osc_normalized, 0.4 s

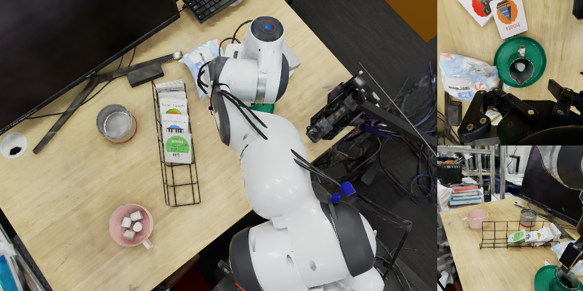R 531 -304 156, 0 1 -100, -98 21 0, 88. Camera 327 44 1170, 14 -15 -98, -71 -71 1

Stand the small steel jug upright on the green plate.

[0.001, -0.001, -0.001, 0.000, 0.000, 0.000, -1.00]
